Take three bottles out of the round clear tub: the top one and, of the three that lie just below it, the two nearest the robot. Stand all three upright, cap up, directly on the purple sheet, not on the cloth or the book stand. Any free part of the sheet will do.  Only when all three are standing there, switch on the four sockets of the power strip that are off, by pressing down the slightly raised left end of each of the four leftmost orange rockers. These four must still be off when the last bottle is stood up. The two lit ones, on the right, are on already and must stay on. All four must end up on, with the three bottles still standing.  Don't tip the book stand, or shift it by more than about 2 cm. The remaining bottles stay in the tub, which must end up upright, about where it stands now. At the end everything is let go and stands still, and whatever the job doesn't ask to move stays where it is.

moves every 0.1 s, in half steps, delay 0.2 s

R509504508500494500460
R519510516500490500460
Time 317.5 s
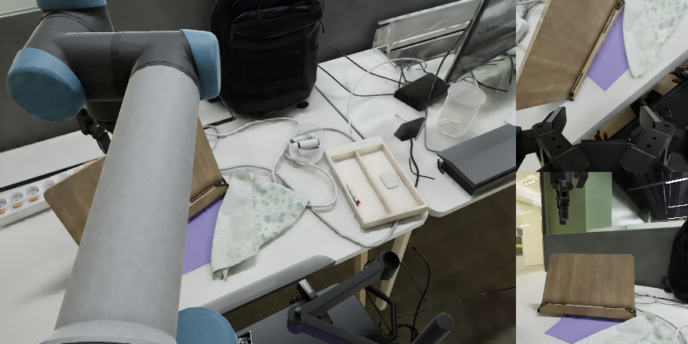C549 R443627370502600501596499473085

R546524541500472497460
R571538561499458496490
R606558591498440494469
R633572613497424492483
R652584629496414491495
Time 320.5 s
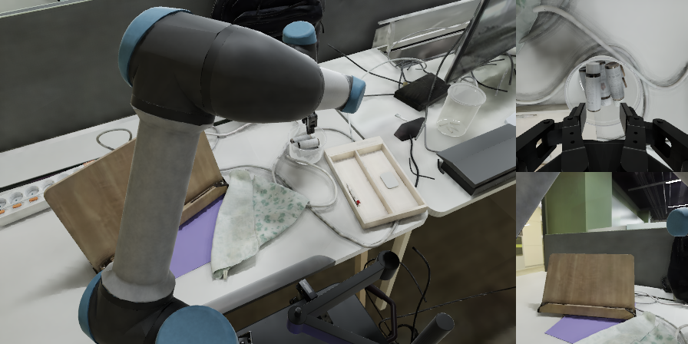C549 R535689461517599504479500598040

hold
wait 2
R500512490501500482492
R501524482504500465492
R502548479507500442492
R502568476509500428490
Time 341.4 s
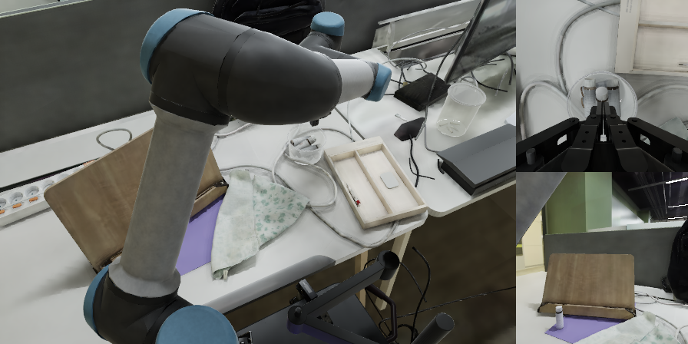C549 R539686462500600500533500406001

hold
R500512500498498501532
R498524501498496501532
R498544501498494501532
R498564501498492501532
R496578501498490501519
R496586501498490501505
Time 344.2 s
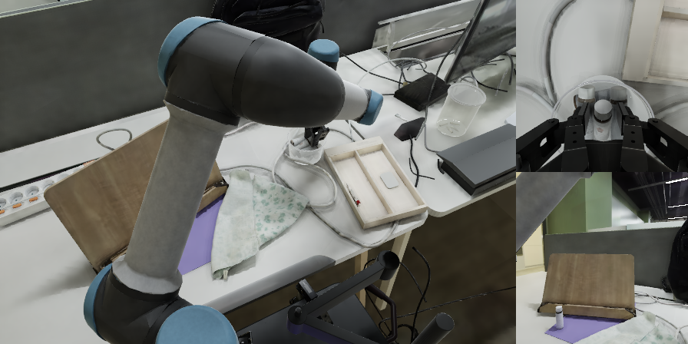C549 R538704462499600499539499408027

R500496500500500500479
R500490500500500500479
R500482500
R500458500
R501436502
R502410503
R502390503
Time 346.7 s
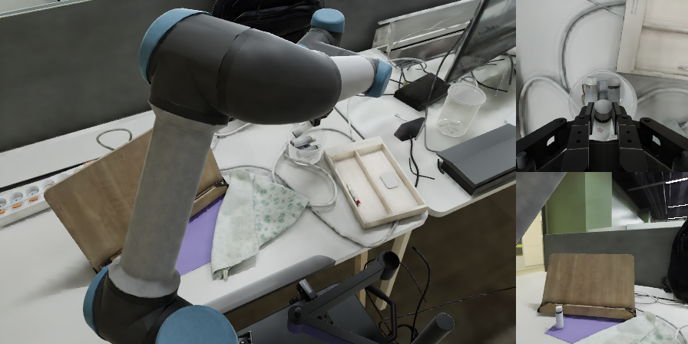C549 R538684462499600499539500408021

R405462401486558515490
R381472375480592523490
R365486357467624530490
R356498348458646531490
R352506343447656530490
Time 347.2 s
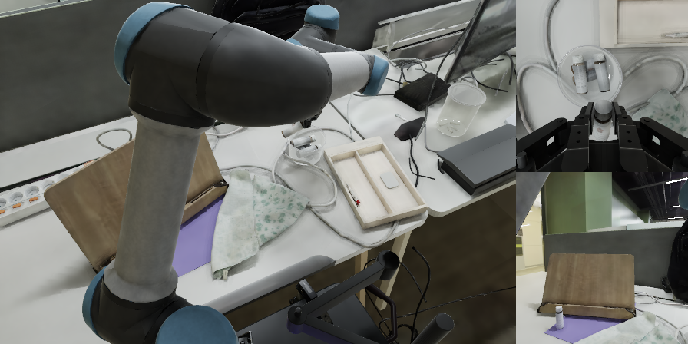C549 R529678452494600497520498402021

R354510342439662529490
R352512341428662524490
R352512341421660522490
R354512342412656516490
R354510342404652512490
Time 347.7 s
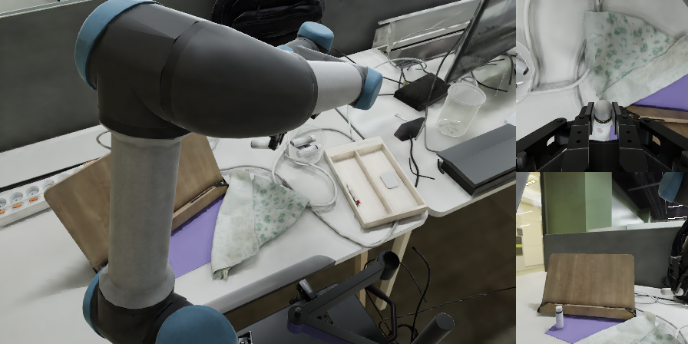C549 R508678429471594485446471421021

R354510342396648508490
R354510342388642504490
R354510342380636500490
R354510342373630498490
R354514342368622494490
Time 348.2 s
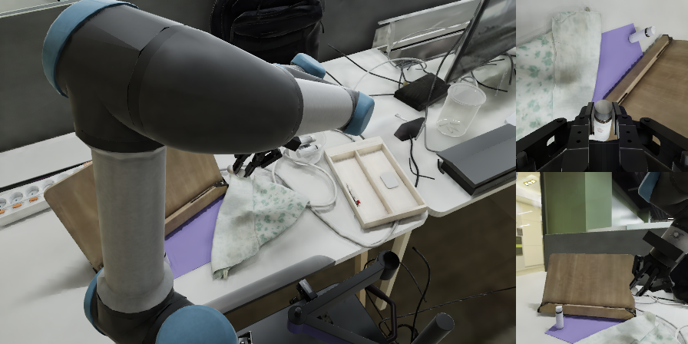C549 R486680406448581474416446502021

R352520343362616493490
R354546352377596493490
R355570364394576492490
R381588395426550495490
R407600423453530498490
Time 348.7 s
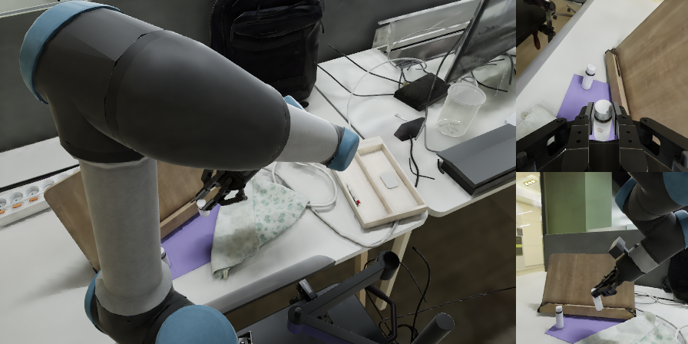C549 R465683384429562465441477578021

R437588450474516499490
R462570469486508501490
R477550480493504500490
R486534488
R490522490
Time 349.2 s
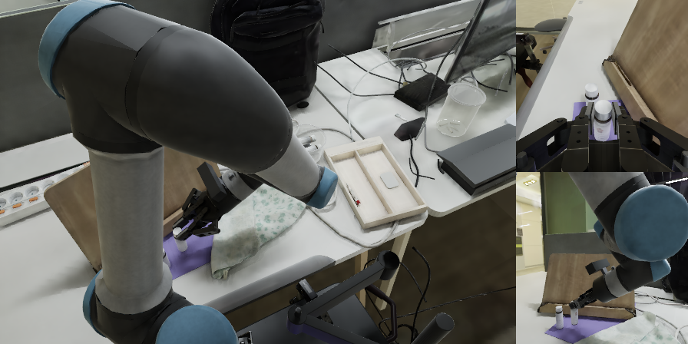C549 R452695374424554463456498590021

R492514493
R494510492
R494506492
R494504492
R494504492
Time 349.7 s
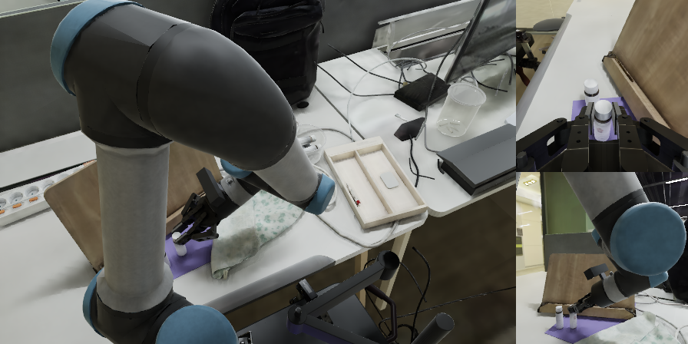C549 R452698373424554464456499590021

R495504494
R496502495
hold
hold
hold
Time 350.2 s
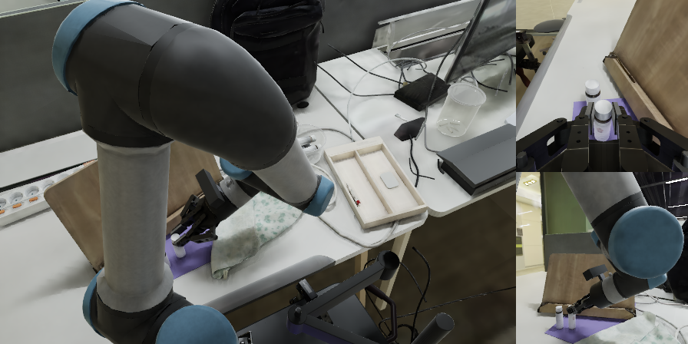C549 R451698372424553463456500590021

hold
hold
R501502502
R501506502
R501506502
R501506502
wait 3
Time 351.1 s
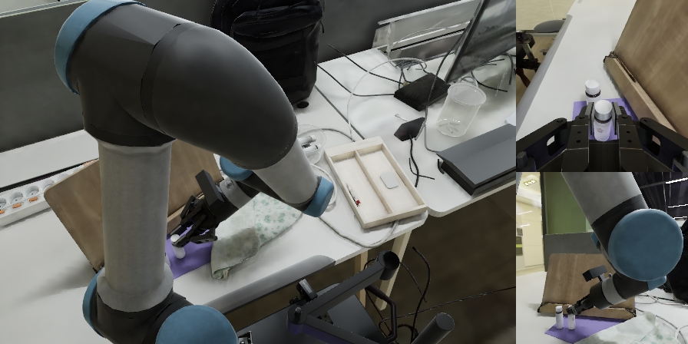C549 R451699372424553463456500590021

hold
hold
R500498500500500500519
R500498500500500500519
R500498500500500500519
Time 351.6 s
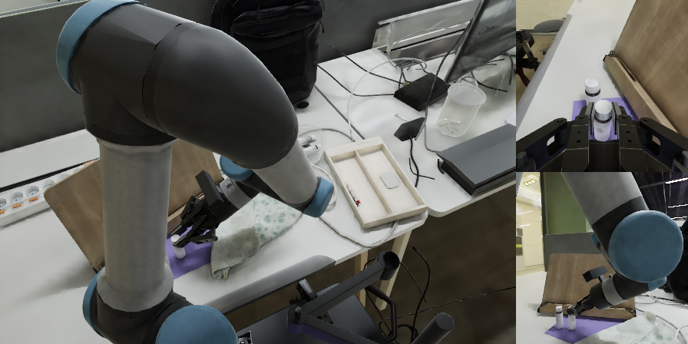C549 R451699372424553463456500590021

R500498500500500500519
R508490504500500500513
R516482508
R538462521
R562442533
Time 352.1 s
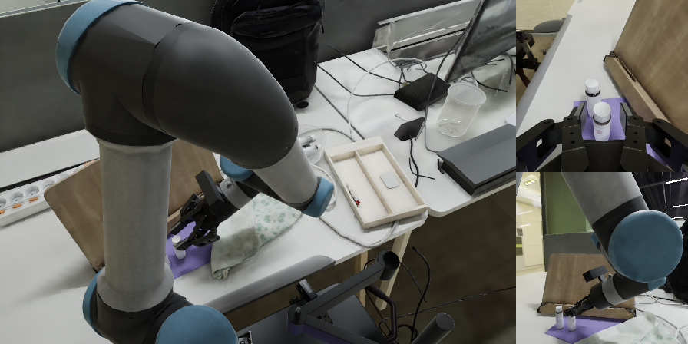C549 R451699372424553463456500590040

R592434569484514482500
R616430601469530466500
R625440626445556441500
R629452641428578421500
R627462649419598409500
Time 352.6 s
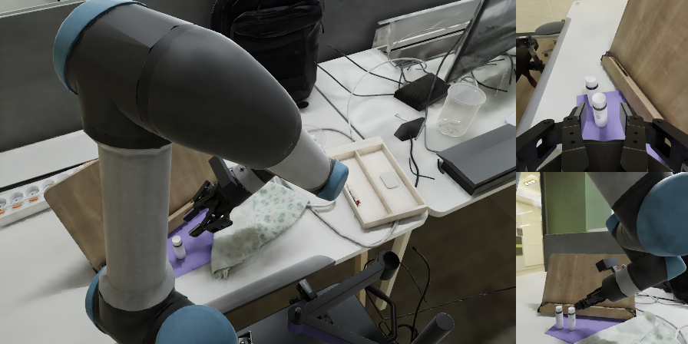C549 R461692379425555463461508592040

R625468653414612402500
R625474656415626401500
R629478661417636400500
R632482666421648399500
R637486672426660398500
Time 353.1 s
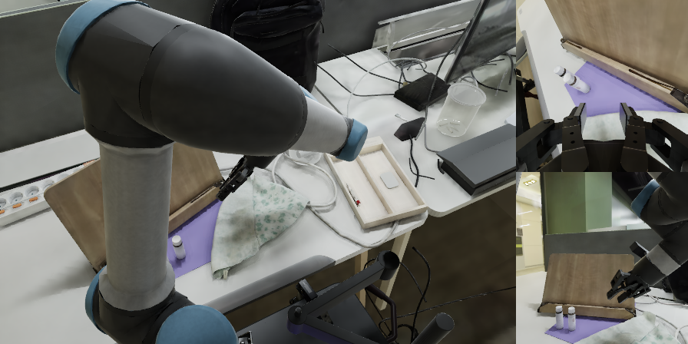C549 R478686399438572470515549586040

R644492677433672401500
R647498682438684401500
R654504687447694403500
R659510691453704405500
R664520697463716408500
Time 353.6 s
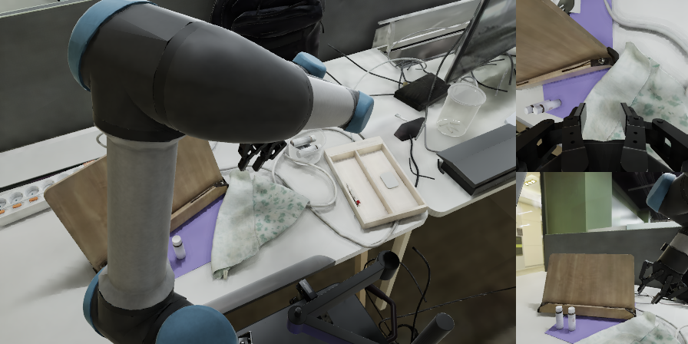C549 R494685418456587478578550538040

R668526699473724410500
R667532695483722418500
R662536688492720423500
R644532667501694434500
R623530643506668445500
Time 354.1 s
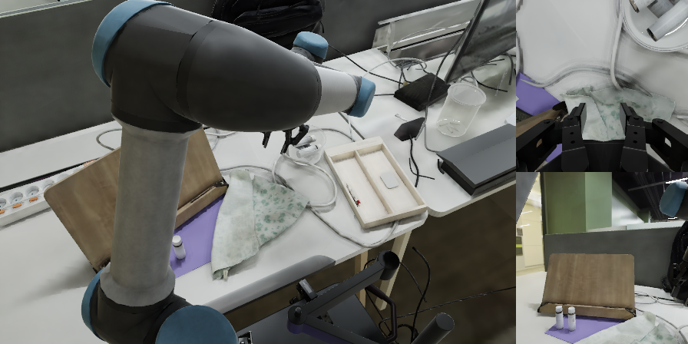C549 R511687438477597488592517464040

R594524612509630458500
R567516579508592471500
R540510550507556482500
R520506527504530492500
R511502514502514496500
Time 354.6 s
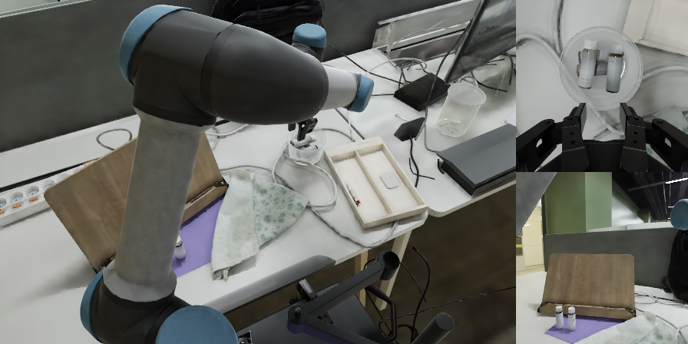C549 R526690455497600498546500411040

R504502509502506499500
R502500506
R501500504
hold
hold
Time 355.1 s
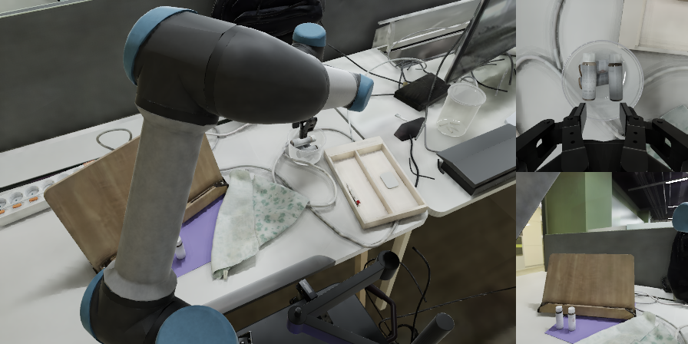C549 R528691458500600500538500407040

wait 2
R512508499487498510490
R523516498476498518490
R537540492452498539490
R549562486431496557490
R544574482438498551500
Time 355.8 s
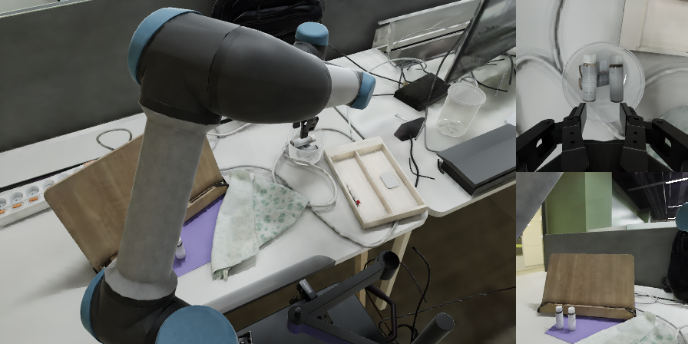C549 R529692458497600496538497408036

R534578479453498540500
R523568480471500524500
R512556483485500514500
R508544487492500506500
R507536490
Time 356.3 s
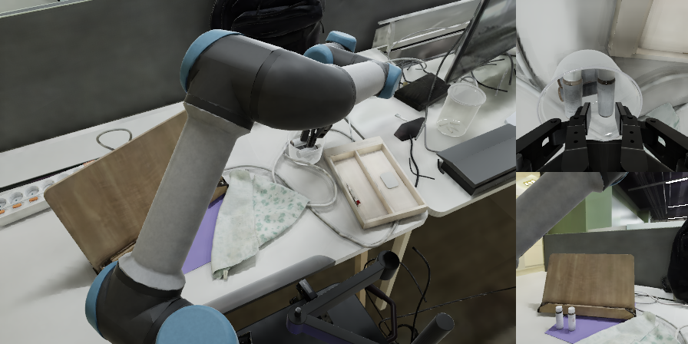C549 R535702457476592470542482411030

R504524492
R505516494
R504510495
R502508493
R502506493
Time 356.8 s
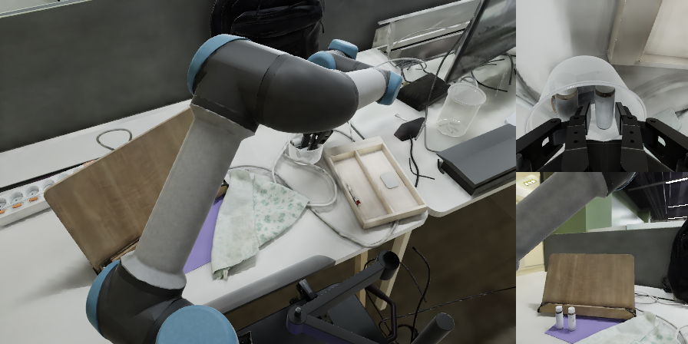C549 R535706456474591468543481412030

R501504494
R501504494
R501504494
R501504494
R501504494
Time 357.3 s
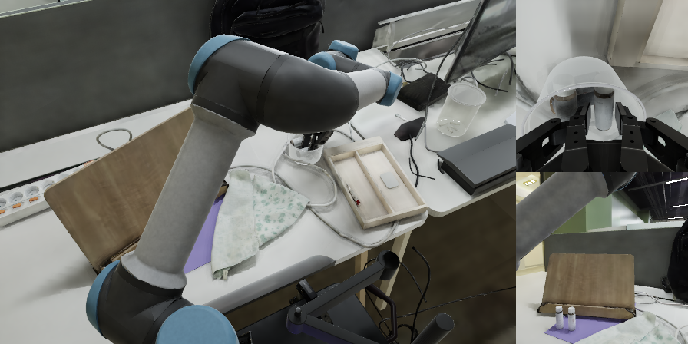C549 R535707456474591468543481412030

R501502494
R501502494
R501502494
R501502494
R501502494
R501502494
R501502494500502500470
R501502494500502500470
R501502494500502500470
R501502494
R500500497498500501479
R500500497498500501479
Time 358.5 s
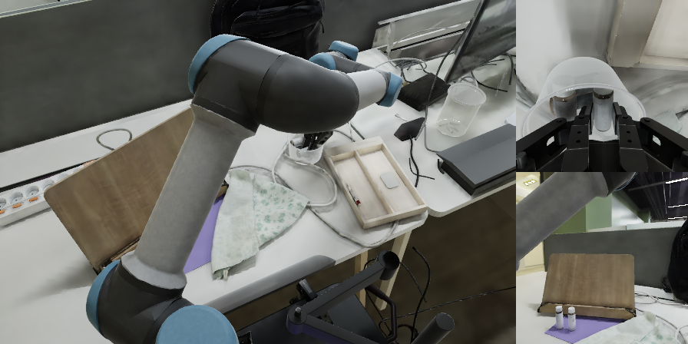C549 R536707456474591468542481411022

R499492498498500501479
R498486501
R496464505
R496442511
R494416515
R492396519
